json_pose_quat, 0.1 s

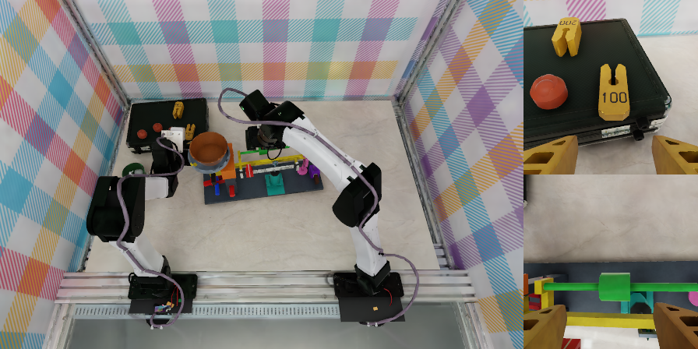R 386 2 205, 43 13 -90, 14 -99 -8, 57. L 461 279 99, 91 -8 -40, -9 -100 0, 48. Camera -163 1 960, 50 1 -87, -1 -100 -1
{"right": {"position": [0.386, 0.002, 0.205], "rotation": [0.054, -0.972, -0.057, -0.222], "gripper": 0.057}, "left": {"position": [0.461, 0.279, 0.099], "rotation": [0.026, 0.837, -0.038, 0.545], "gripper": 0.048}}

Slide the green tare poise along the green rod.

{"right": {"position": [0.379, -0.005, 0.171], "rotation": [0.017, -0.981, -0.061, -0.184], "gripper": 0.058}}
